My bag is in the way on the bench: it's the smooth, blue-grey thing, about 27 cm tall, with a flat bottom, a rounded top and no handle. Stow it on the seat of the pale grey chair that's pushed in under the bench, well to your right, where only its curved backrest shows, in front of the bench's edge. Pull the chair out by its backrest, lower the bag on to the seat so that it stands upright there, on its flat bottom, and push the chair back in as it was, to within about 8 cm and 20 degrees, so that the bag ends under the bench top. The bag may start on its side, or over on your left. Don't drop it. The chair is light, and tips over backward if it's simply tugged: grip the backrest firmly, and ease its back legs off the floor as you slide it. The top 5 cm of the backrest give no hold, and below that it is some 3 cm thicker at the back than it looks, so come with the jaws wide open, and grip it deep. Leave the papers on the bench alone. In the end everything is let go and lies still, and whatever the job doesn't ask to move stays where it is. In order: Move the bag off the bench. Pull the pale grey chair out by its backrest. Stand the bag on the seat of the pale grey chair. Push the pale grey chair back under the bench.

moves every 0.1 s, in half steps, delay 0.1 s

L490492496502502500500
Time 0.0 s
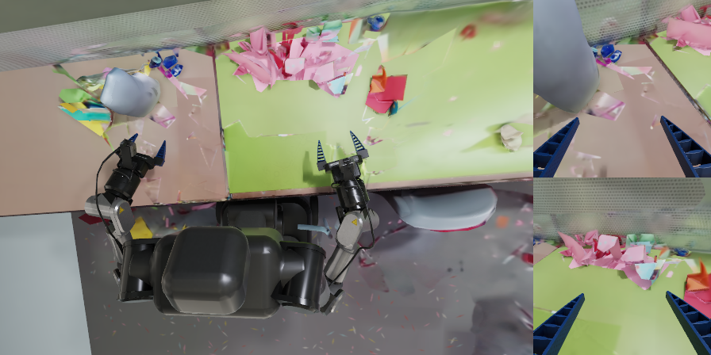C599 R525753259474530592596497528101e516735134 L365754259519559578597502475101e355732143

L482484495502504502500
L455466488504510504500
L441450483506514506500
L415434482506514508500
L407422485506518508500
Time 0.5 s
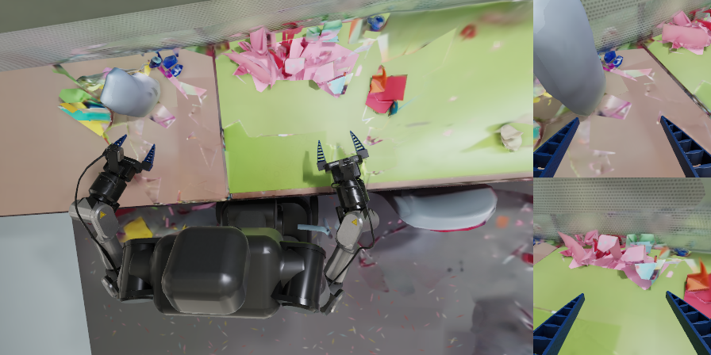C599 R525753259474530592596497528101e516735134 L356746256525556579594505466101e348725143

L408420512498516508500
L420424538492514508500
L443430571486510507500
L456440588480504505500
L472452583480504505500e441384601
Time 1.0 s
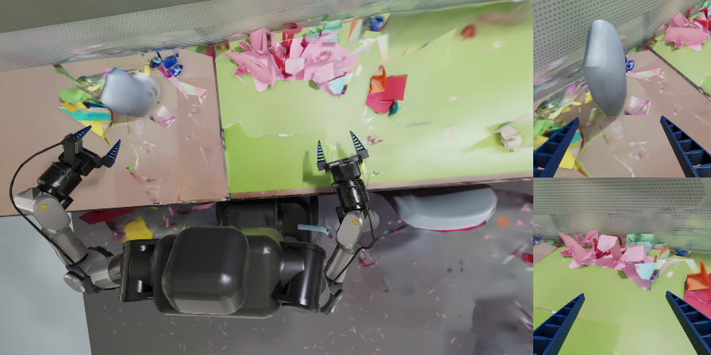C599 R525753259474530592596497528101e516735134 L337728264531563571589507455101e331708156

L477462571482504505500e462386584
L482476551484502505500
L486480539490500504500
L495490520
L498496506
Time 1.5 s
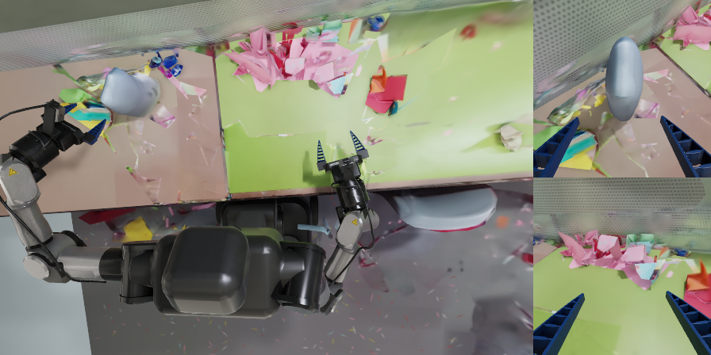C599 R525753259474530592596497528101e516735134 L333721278530573562588505452101e323687175

hold
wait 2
L506506510500502498500
L513512519498504496500
L524528537498508494500
L533538552500510494500
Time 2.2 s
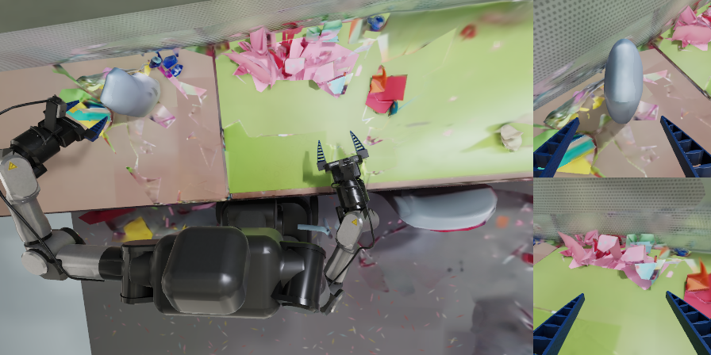C599 R525753259474530592596497528101e516735134 L334723281533573560587502450101e323687178

L537544556500506494500
L537544556
L533542552
L532538546
L526530539
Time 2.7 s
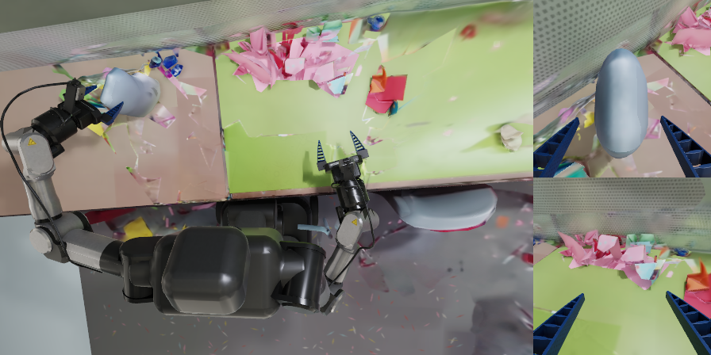C599 R525753259474530592596497528101e516735134 L342734294537572559585500447101e326692190

L522524531
L511514519
L506508510
L502504504
hold
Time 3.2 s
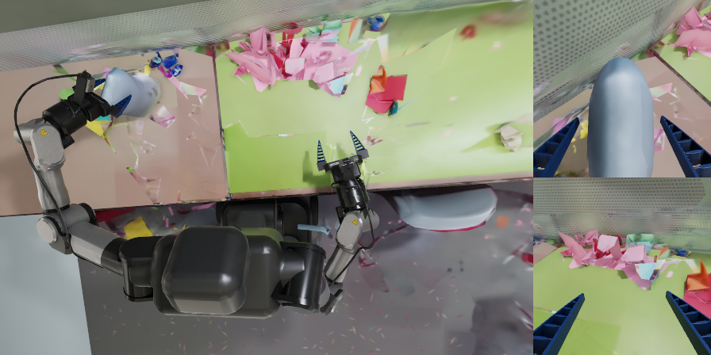C599 R525753259474530592596497528101e516735134 L346738300537572559585500447101e328695196

hold
hold
L500500502500500500460
L500500500500500500460
L500500500500500500460
L500500500500500500460
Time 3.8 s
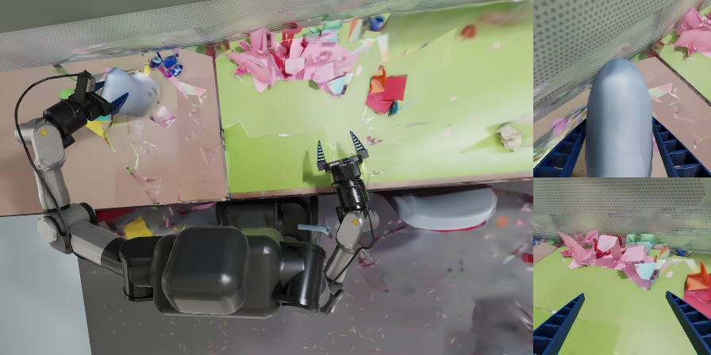C599 R525753259474530592596497528101e516735134 L346738300537572559585500447073e328695196

L500500500500500500460
L500500500500500500460
L500500500500500500460
hold
L500490500
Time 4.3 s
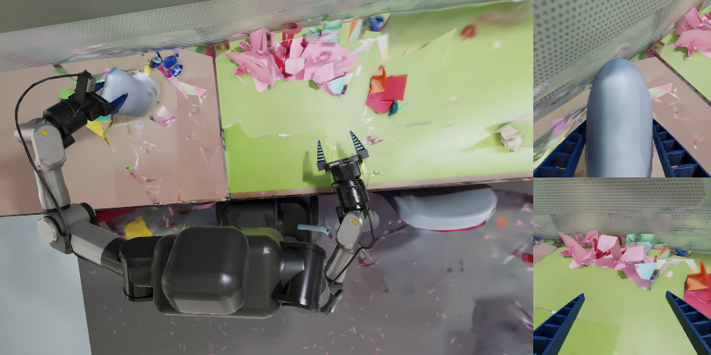C599 R525753259474530592596497528101e516735134 L346739300537572559585500447071e328695196

L500480500
L500456500
L500434506
L502430508
L502442508
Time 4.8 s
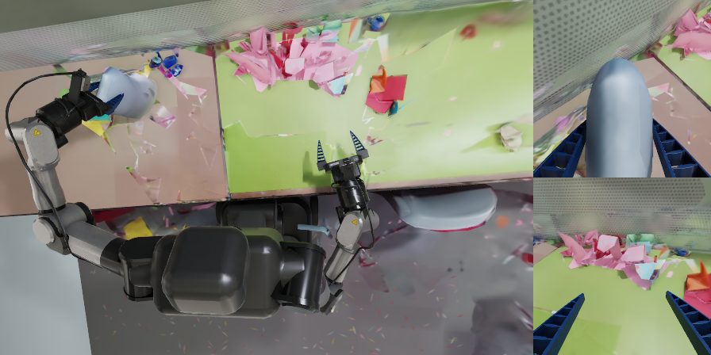C599 R525753259474530592596497528101e516735134 L346732299537573558585499447070e328692196

L500466506
L500480506
L500488504
L502488504
L502488504
L502488504
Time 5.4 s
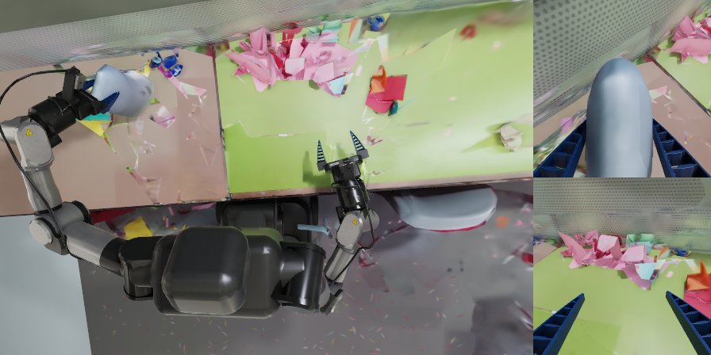C599 R525753259474530592596497528101e516735134 L346727299537573558585499447070e328689197

L502492504
L502494504
L500496502
hold
hold
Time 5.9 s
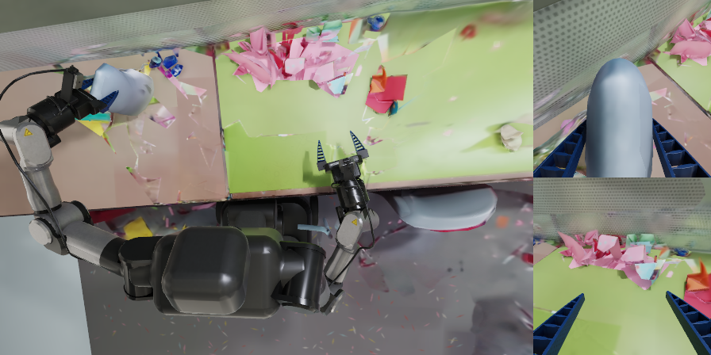C599 R525753259474530592596497528101e516735134 L346726300537572559585500447070e328689197

hold
L512500495
L524500491500504500490
L553502477500508502490
L573504468498510502490
L602504457500516500490
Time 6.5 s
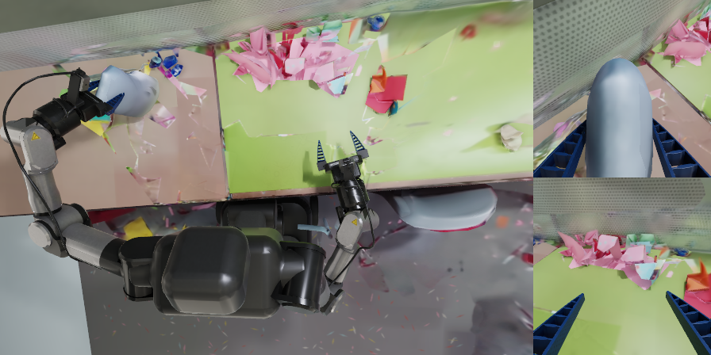C599 R525753259474530592596497528101e516735134 L354726297539572558583499445070e327689195

L616504452500518500490
L628504446500522502490
L628504446500524502490
L632506448500530500490
L636504449500534500490
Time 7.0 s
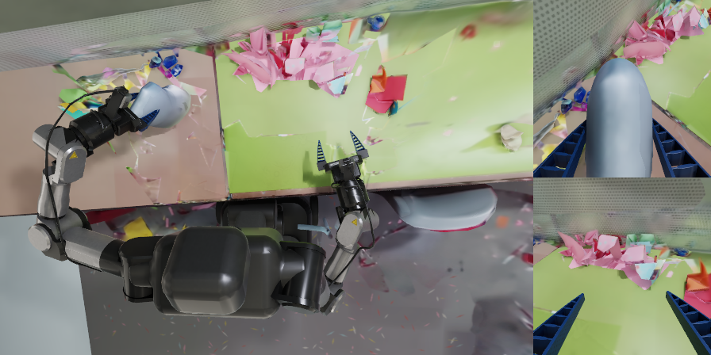C599 R525753259474530592596497528101e516735134 L384726285548572550572499431070e327690193

L636504451500538500490
L636504451500544500490
L638502451500548500490
L640500451502548500490
L640502451502548500490
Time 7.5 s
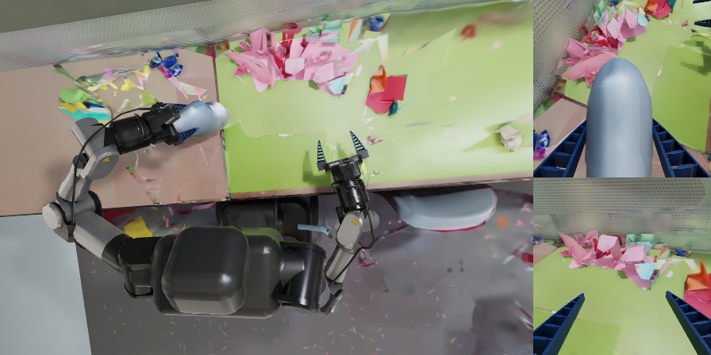C599 R525753259474530592596497528101e516735134 L418727272563572529543499410070e334696207

L638504451500550500490
L632502456500546500490e576500580
L626500456500544500490e580488572
L606510461500538500490
L589520468500532500490
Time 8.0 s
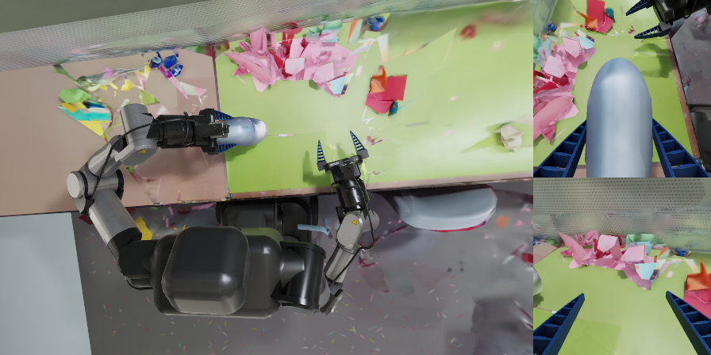C599 R525753259474530592596497528101e516735134 L450727261570572502503500400070e351699225

L551538479500518502490
L524550491500508502490e510508504
L506548498e494504496
L500536498
L500522498
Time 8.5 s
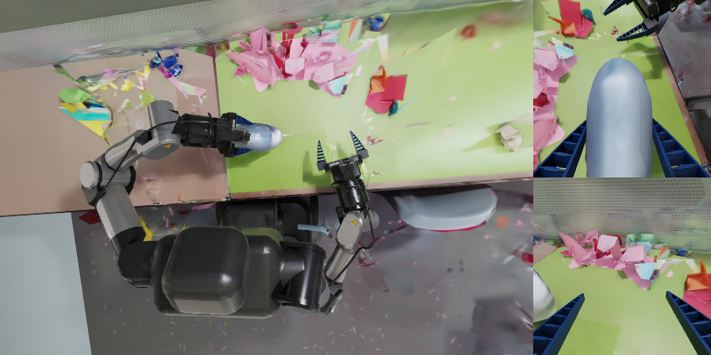C599 R525753259474530592596497528101e516735134 L460736257569572494492500400070e359701230

L500520498
L500514498
L498512496
L498512496
L498512496
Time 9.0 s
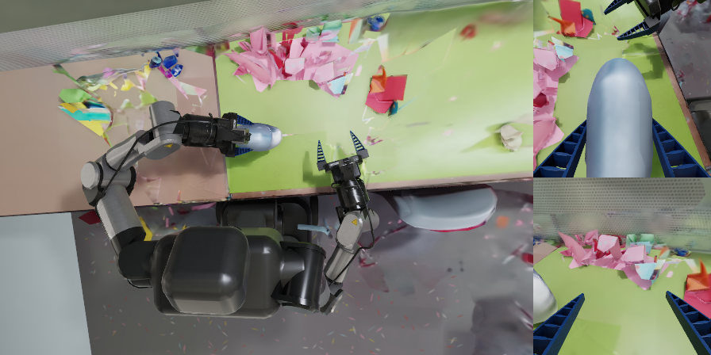C599 R525753259474530592596497528101e516735134 L460737257570571494492500400070e359702229

L496512496
L496512496
L496510498
L496510498
L496512498
L498510498
L496510498
L496510498
L496510498
L496510498498500502532
L496510498498500502532
L498508498498500502527
L502500498500500500508
hold
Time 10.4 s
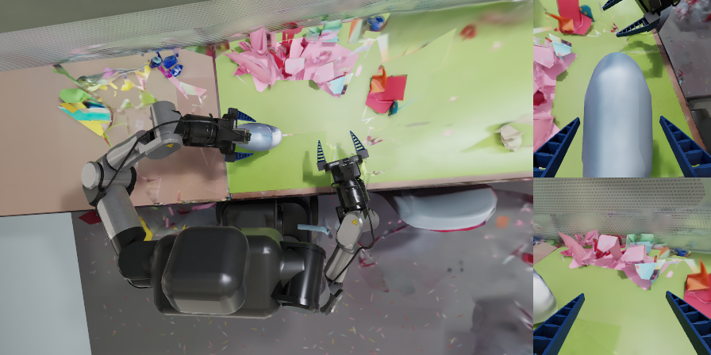C599 R525753259474530592596497528101e516735134 L460739257569572494492499400100e359702229

hold
hold
R512502495498504502500 L490490500
R524502491496506504500 L480482501
R553506477492514508500e531470474 L458464504
R574510466489520513500e538460466 L440450505
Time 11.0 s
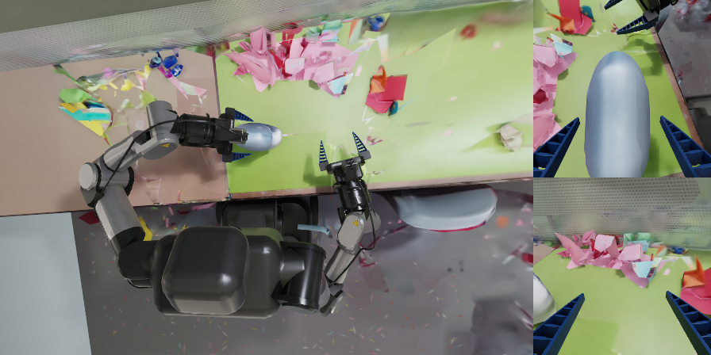C599 R529753258476531592597501525101e517734133 L457736257569572494492499400100e356700228

R602518453481526517500 L424436510
R622516448479532521500 L414432510e445442473
R631514442479534521500 L402440511502494500500e434440459
R631516438479534521500 L392452511502490504500
R627516430481536521500 L378474504502486504500
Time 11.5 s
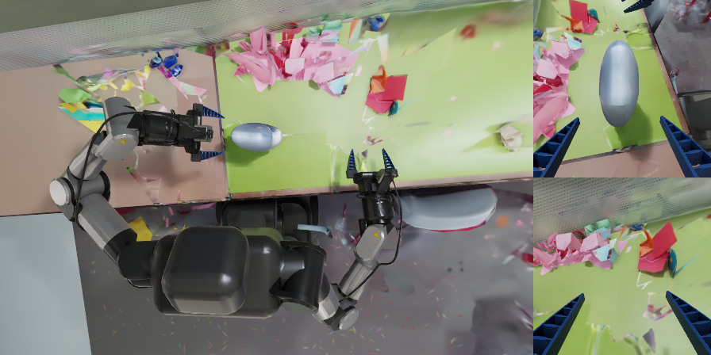C599 R556757246493542590598521497101e525725127 L436722259569572495493499400100e343689220

R623516426481536521500 L368488502502480504500
R614518418481538521500 L362502501500478506500
R612516412481538521500 L364504501500478506500e445442401
R603520403481538521500 L378504500500478506500e462438412
R601518397483538519500 L388504501500480506500
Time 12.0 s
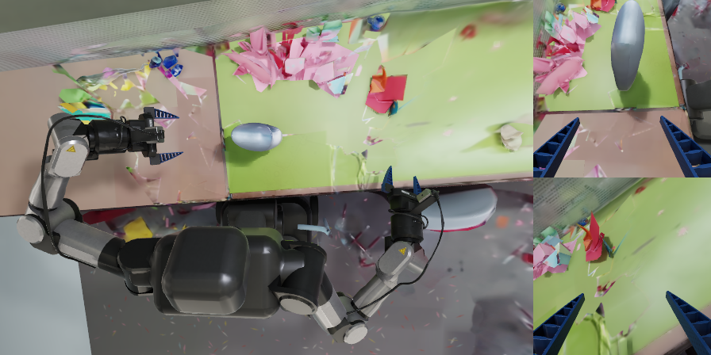C599 R585761226512557581585537462101e531716122 L404719259566575507509501400100e328678200

R595518389483540519500 L414504500500486504500
R593518387485540519500 L430504501500488504500
R589520386485540517500 L456502500500492502500
R588520384483540519500 L470502501500494502500
R583518392485536519500 L486502501
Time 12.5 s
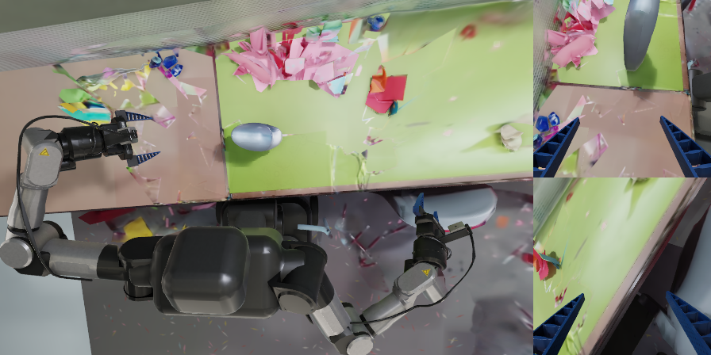C599 R608766199527571565558543430101e535708119 L386720259563577514519502402100e325669188

R579514402487534517500 L494500500
R564512419489530513500
R553508431490524510500
R539508446492518508500
R532506460494514506500
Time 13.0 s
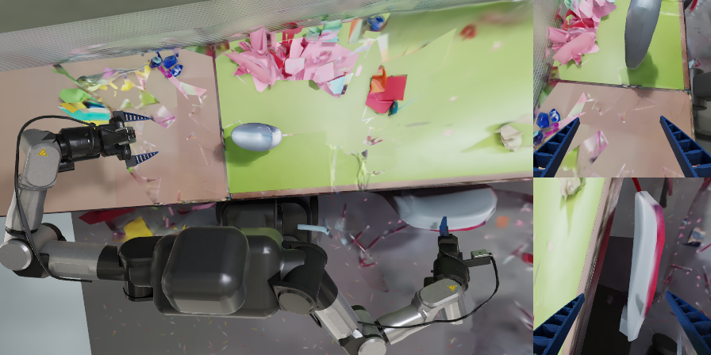C599 R624770177532580550532540414101e541701121 L385720259562577515520502402100e325668187

R517502481496506504500 Le502488500
R506500496 Le502488500
hold
hold
hold
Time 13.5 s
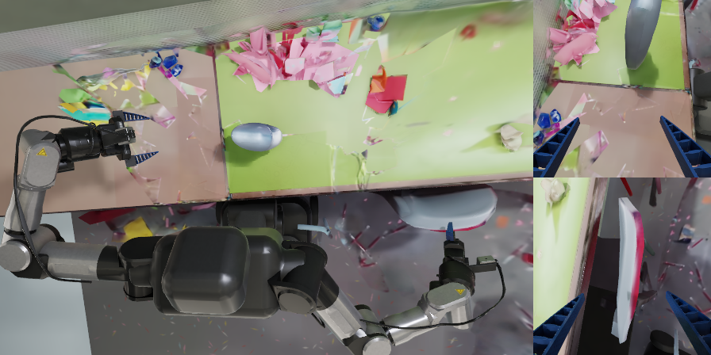C599 R627770173532582547527539412101e544700123 L385720259562577515520503402100e325667187

hold
hold
hold
hold
hold
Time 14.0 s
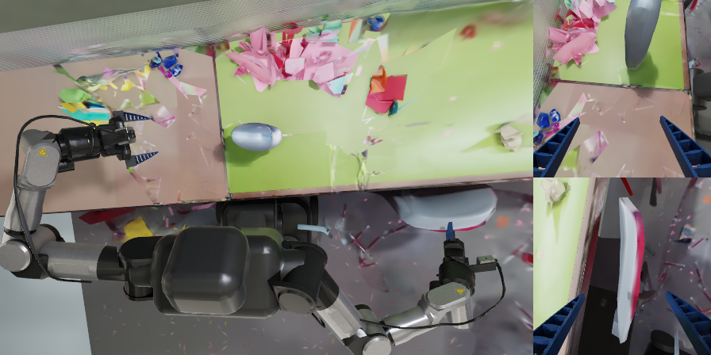C599 R627770174532582547527539412101e544700123 L385720259562577515520502402100e325667187

R498512504500504500500
R496524510498508502500
R491550520494514506500
R489568529492518506500
R492578536494512504500
R496582536496506504500
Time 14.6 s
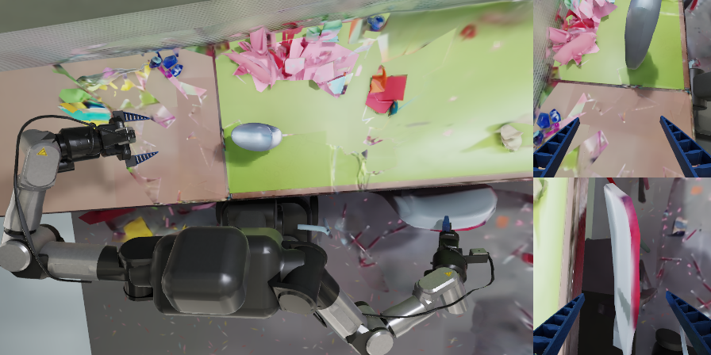C599 R627781177534585540515537408101e545703126 L385720259562577515520502402100e325666187

R504580534
R506578534
R505568530
R505560526
R505546520
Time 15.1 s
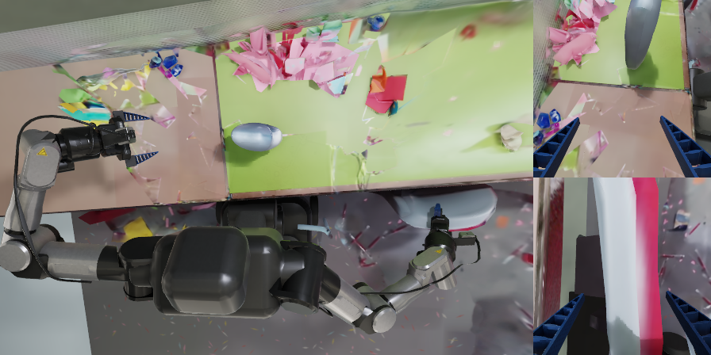C599 R627800184534586538513536407101e548712135 L385720259562577515520502402100e325666187

R503536518
R502518510
R502506504
hold
hold
